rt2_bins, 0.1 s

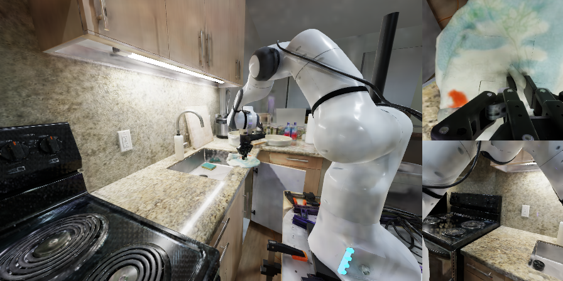R 381 -533 29, 1 -2 -100, 54 84 -1, 15. Camera 164 442 392, 42 -88 -24, -90 -43 -2

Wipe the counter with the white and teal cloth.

0 127 140 128 128 128 128 255
